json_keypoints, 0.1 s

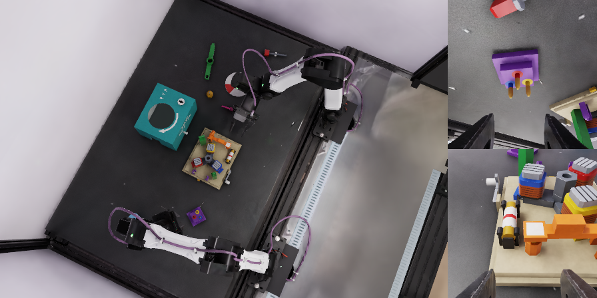R 299 -76 61, 2 93 -37, 100 -1 3, 40. L 337 314 109, -24 -36 -90, 75 -66 7, 32. Camera 192 275 1369, 9 -20 -98, -90 -43 0
{"right": {"points": [296.0, -187.7, 105.1, 268.3, -75.7, 60.3, 328.8, -76.3, 62.2]}, "left": {"points": [366.4, 357.4, 216.6, 356.7, 296.7, 110.4, 318.2, 330.9, 106.9]}}

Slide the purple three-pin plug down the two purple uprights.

{"right": {"points": [296.1, -187.8, 105.2, 268.8, -75.8, 60.4, 328.5, -76.5, 62.3]}, "left": {"points": [363.8, 358.6, 193.0, 349.4, 295.2, 89.1, 308.6, 324.8, 88.9]}}
